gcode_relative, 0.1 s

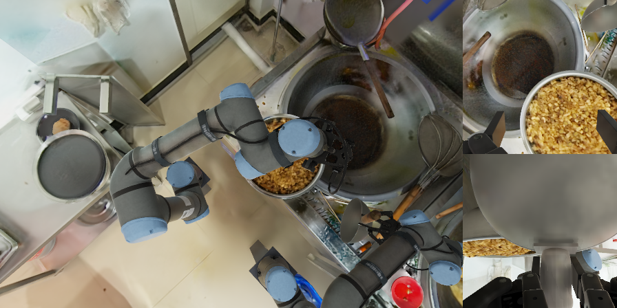R 400 -340 271, -33 78 -53, -92 -39 0, 30. L 382 -12 569, 42 -23 -88, -87 -39 -32, 87. Camera 60 48 1380, 13 14 -98, 73 -69 0

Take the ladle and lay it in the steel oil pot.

T1 G91 G1 X-0.4 Y4.4 Z3.2 A0.0 B-0.2 C-1.2 S0.0
T2 G91 G1 X0.1 Y-4.8 Z3.5 A0.4 B-0.1 C-1.1 S87.5
